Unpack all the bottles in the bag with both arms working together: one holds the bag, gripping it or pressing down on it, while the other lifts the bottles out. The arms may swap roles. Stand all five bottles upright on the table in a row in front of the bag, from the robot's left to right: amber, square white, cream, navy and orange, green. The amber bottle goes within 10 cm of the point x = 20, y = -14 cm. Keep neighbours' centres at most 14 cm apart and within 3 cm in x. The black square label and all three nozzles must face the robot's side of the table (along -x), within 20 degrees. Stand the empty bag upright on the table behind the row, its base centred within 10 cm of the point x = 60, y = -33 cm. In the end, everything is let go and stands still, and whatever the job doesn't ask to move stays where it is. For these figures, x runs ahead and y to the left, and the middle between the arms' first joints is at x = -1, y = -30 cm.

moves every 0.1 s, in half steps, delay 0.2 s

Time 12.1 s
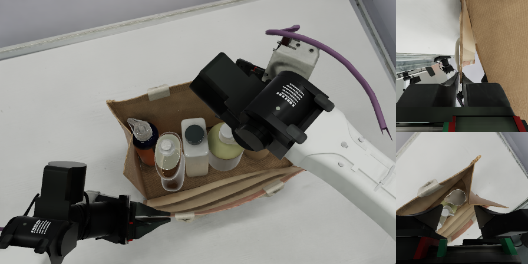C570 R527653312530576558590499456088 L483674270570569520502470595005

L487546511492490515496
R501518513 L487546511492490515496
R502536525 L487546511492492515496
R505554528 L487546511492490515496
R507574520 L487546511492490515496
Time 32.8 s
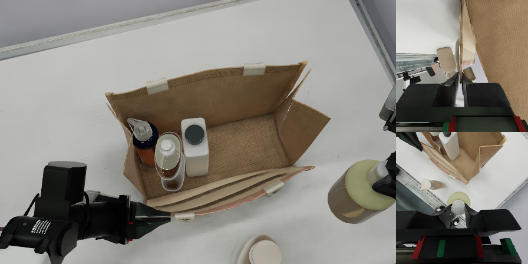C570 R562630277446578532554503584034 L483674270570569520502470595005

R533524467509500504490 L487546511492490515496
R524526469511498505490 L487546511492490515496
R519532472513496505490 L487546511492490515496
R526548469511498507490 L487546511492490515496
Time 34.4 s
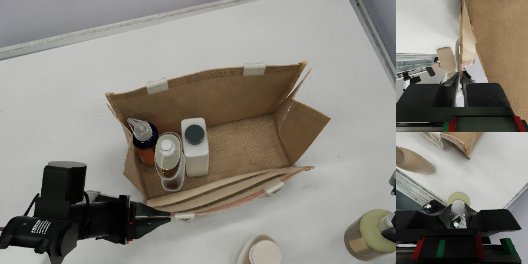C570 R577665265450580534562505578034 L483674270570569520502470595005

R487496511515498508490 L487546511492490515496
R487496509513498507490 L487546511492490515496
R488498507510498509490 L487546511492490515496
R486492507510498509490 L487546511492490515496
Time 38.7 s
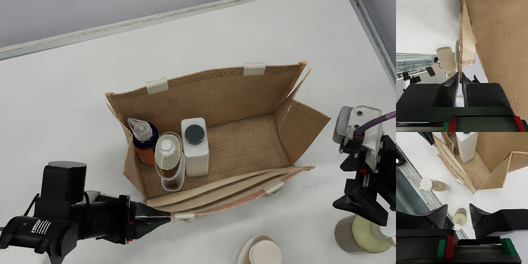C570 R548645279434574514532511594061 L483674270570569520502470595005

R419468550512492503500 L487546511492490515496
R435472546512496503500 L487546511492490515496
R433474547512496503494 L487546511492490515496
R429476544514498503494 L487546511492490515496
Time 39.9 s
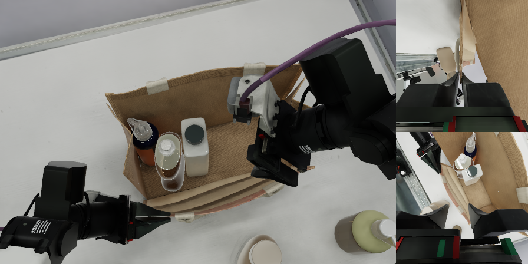C570 R516644289431572504517510598055 L483674270570569520502470595005

R408478539516496508500 L487546511492490515496
R419478535516496508500 L487546511492490515496
R419484535515498508500 L487546511492490515496
R419486535515500508500 L487546511492490515496
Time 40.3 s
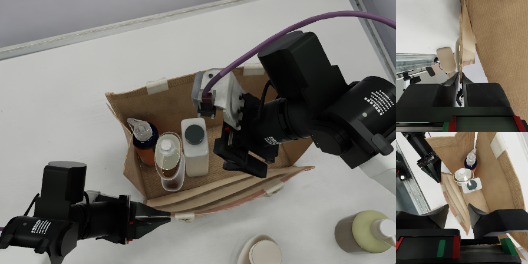C570 R504645292430571503513509599055 L483674270570569520502470595005

R410484537516498510500 L487546511492490515496
R419484533516498510500 L487546511492490515496
R435494529514500510500 L487546511492490515496
R450496527514502510500 L487546511492490515496
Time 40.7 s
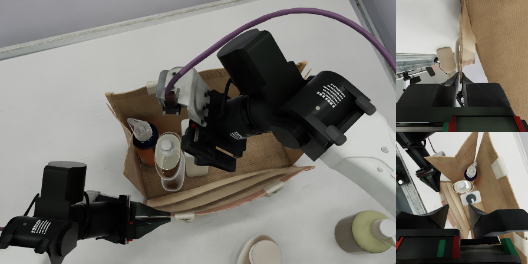C570 R494648294429571501510508599055 L483674270570569520502470595005

R454494526514502510500 L487546511492490515496
R457498522515502508500 L487546511492490515496
R462504521511502505500 L487546511492490515496
R468506519511502505500 L487546511492490515496
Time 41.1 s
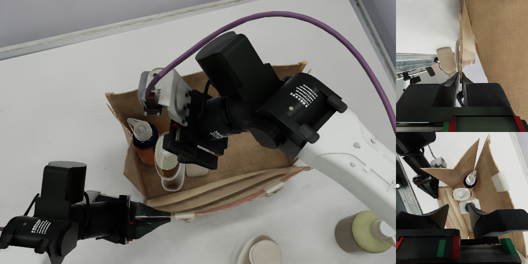C570 R488650296428569502509506599055 L483674270570569520502470595005

R473506518509502504500 L487546511492490515496
R475504516509502504500 L487546511492490515496
R476506515507502504500 L487546511492490515496
R476510513508502502500 L487546511492490515496
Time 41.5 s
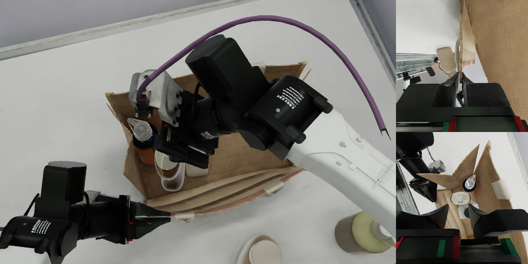C570 R486651297427568503509505600055 L483674270570569520502470595005

R481510512506502501500 L487546511492490515496
R485506511506502501500 L487546511492490515496
R487502511506502501500 L487546511492490515496
R489500510506502501500 L487546511492490515496
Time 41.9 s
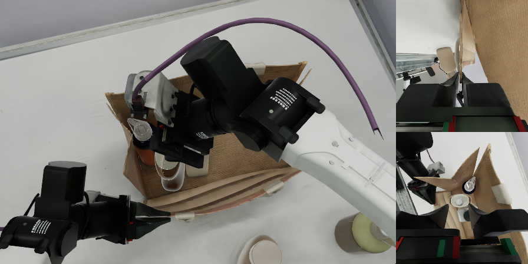C570 R484653297426568503508504600055 L483674270570569520502470595005

R489500510506502501500 L487546511492490515496
R489500510506502501500 L487546511492490515496
R490500508506502501500 L487546511492490515496
R494500507 L487546511492490515496
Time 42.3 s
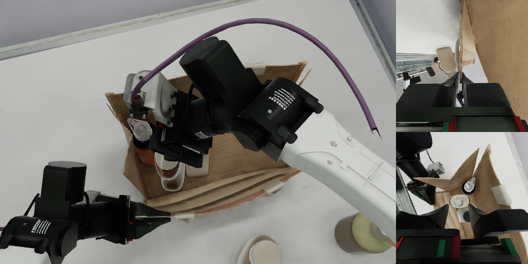C570 R483653298426567504508503600055 L483674270570569520502470595005

R497498503 L487546511492490515496
L487546511492490515496
L487546511492490515496
L487546511492490515496
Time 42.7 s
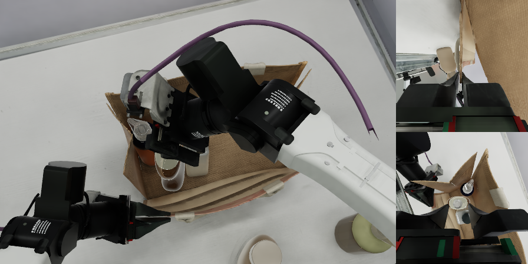C570 R482652299426567506509501600055 L483674270570569520502470595005

L487546511492490515496
R495522497 L487546511492490515496
R487542493 L487546511492490515496
R483554494 L487546511492490515496
R480550497 L485546511492490515496
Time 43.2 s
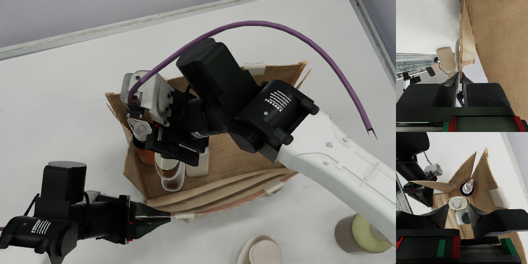C570 R482656298426568505509502600055 L483674270570569520502470595005

R480532505 L487546511492490515496
R483524510503502505500 L487546511492490515496
R490516508 L487546511492490515496
R493512504 L487546511492490515496
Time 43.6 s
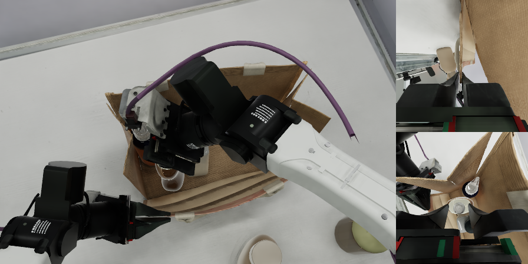C570 R480662297426567505509502600055 L483674270570569520502470595005

R496508501 L487546511492490515496
R498508500 L487546511492490515496
R498508500 L487546511492490515496
R498508500 L487546511492490515496
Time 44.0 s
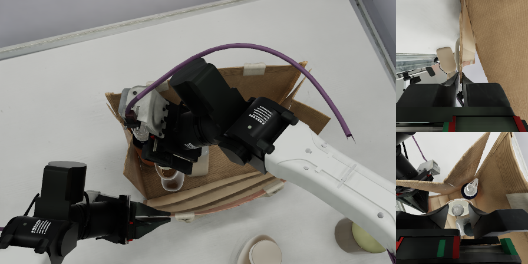C570 R479663298426567506510502600055 L483674270570569520502470595005

R500508500500500498460 L487546511492490515496
R500508500500500498460 L487546511492490515496
R504510499499500496460 L487546511492490515496
R515522498496500491474 L487546511492490515496
R515522498496500491474 L487546511492490515496
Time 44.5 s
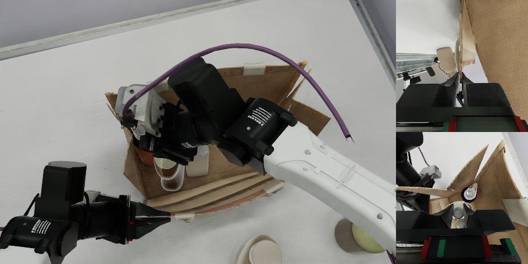C570 R477661298423564506509501600027 L483674270570569520502470595005

R515520498496500491474 L487546511492490515496
R515506498496500491490 L487546511492490515496
R515494498497500489490 L487546511492490515496
R515468498496502493490 L487546511492490515496
R514442495497504495490 L487546511492490515496
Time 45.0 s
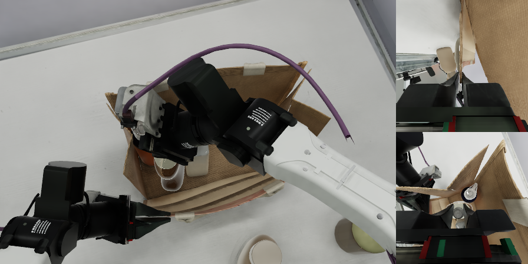C570 R477661298423564506508501600027 L483674270570569520502470595005

R516418494498506501490 L487546511492490515496
R517392490500506506490 L487546511492490515496
R515368489503508513490 L485546511490490514496
R514350487504508517490 L485546511490490514496
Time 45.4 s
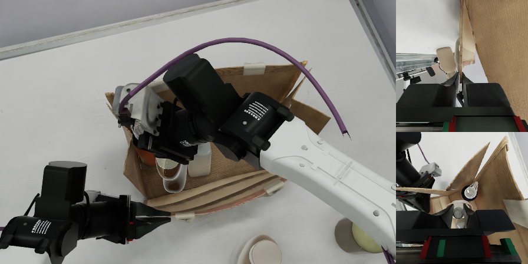C570 R479660298427568505509502600027 L483674270570568520503470595005

R515338483505508522490 L485546511490490514496
R514352485507506522490 L485546511490490514496
R515344483508506525490 L485546511490490514496
R512356484510504525490 L483546510490490514496
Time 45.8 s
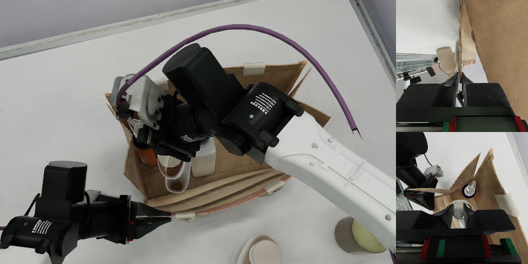C570 R480653297428569506512505599028 L483674270570568520503469595005

R517334482511504530490 L483546510490490514496
R515346483514504528490 L485546511490490514496
R512352484514502528490 L485546511490490514496
R515334481517504531490 L485546511490490514496
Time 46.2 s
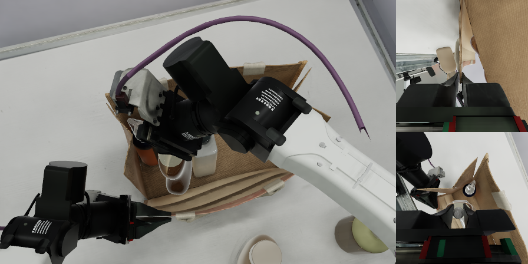C570 R481650297428570506514506599028 L483674270570568520503469595005

R514342485517502531490 L483546510490490514496
R512346486519502532490 L483546510490490514496
R509356490519500532490 L485546511490490514496
R514338487520502534490 L483546510490490514496
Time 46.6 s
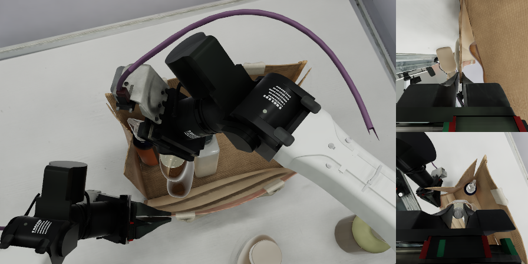C570 R482646295428570506515508598028 L483674270570568520503469595005

R511340488520502534490 L483546510490490514496
R511344488520502534490 L483546510490490514496
R508352492522502534490 L483546510490490514496
R514336487522502534490 L485546511490490514496
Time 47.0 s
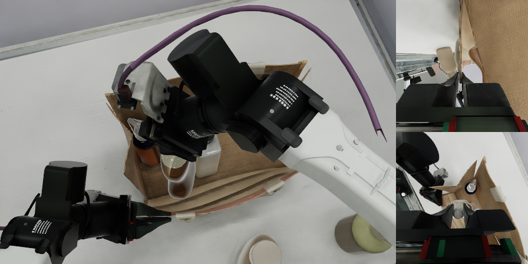C570 R482644295428569506516508598028 L483674270570568520503469595005

R513340489522502534490 L485546511490490514496
R511344490522502534490 L483546510490490514496
R508354492522502534490 L483546510490490514496
R518334486524504535490 L483546510490490514496
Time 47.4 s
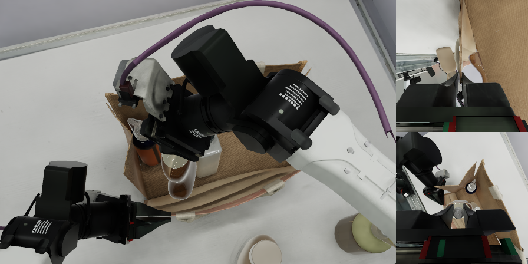C570 R483640294427568507517508598028 L483674270570568520503469595004

R516338487522504534490 L483546510490490514496
R516340487524502535490 L485546511490490514496
R513352491524502535490 L485546511490490514496
R520334485524504535490 L483546510490490514496
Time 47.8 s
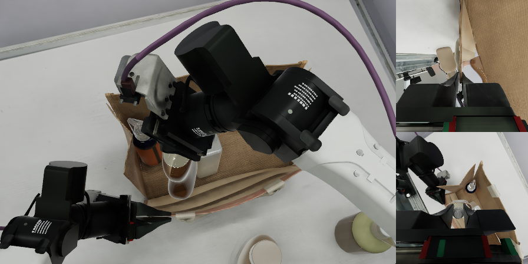C570 R484636293427568508518508598028 L483674270570568520503469595004

R518338486524504535490 L483546510490490514496
R518342486524502535490 L483546510490490514496
R513358489522502534490 L483546510490490514496
R525330475524506535490 L485546511490490514496
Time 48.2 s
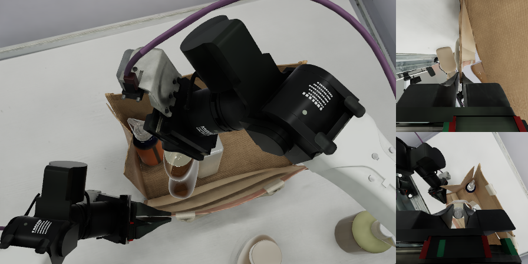C570 R485632293426567510519507598028 L483674270570568520503469595004

R524332477524506535490 L485546511490490514496
R522336479524504535490 L485546511490490514496
R515358481522502534490 L483546510490490514496
R527336468522506536490 L483546510490490514496
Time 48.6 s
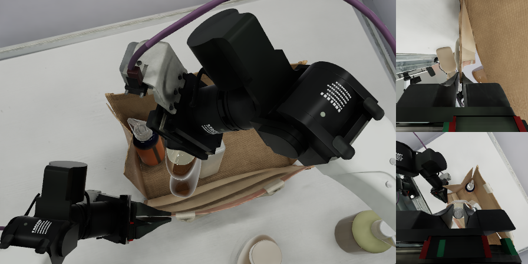C570 R487626292425565513522506597028 L483674270570568520503469595004

R524340469522506534490 L483546510490490514496
R522342470524504535490 L483546510490490514496
R516358477524502535490 L483546510490490514496
R527342451522510534490 L483546510490490514496
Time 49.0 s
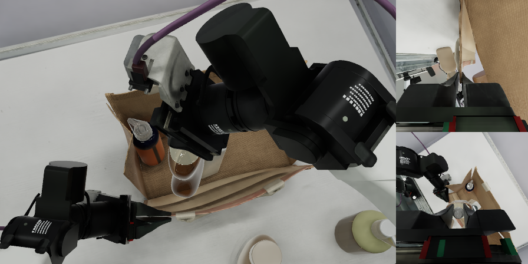C570 R488621291425565515524506597028 L483674270570568520503469595004

R526346455522510534490 L485546511490490514496
R525348457522508534490 L485546511490490514496
R518360468521502538490 L483546510490490514496
R531338452521512538490 L483546510490490514496
